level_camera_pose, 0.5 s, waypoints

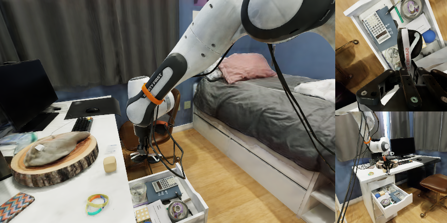R -107 461 595, 1 100 1, -15 2 -99, 14. Camera 524, -1 39 92, 100 2 0
R473615399501600501485502401014

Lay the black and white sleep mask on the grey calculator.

R489661419500600500509500400000
